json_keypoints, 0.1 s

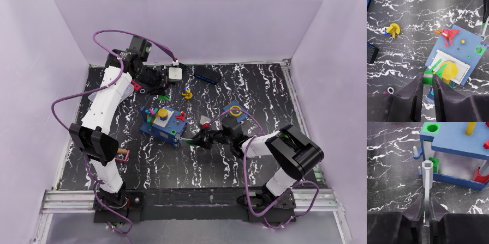R 234 3 84, 18 95 -26, 98 -20 -5, 5. L 351 108 280, 15 -64 -75, -98 0 -19, 11. Camera -178 29 962, 50 1 -87, -1 -100 -1
{"right": {"points": [213.0, -110.9, 115.1, 222.2, 5.5, 84.9, 246.4, 0.6, 83.6]}, "left": {"points": [333.1, 184.9, 370.5, 335.4, 107.7, 277.4, 365.8, 107.6, 283.3]}}

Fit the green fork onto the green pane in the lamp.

{"right": {"points": [217.7, -102.1, 123.5, 231.5, 14.5, 96.8, 251.1, 10.3, 96.2]}, "left": {"points": [302.6, 170.5, 368.3, 288.7, 81.6, 288.2, 308.3, 78.5, 290.8]}}
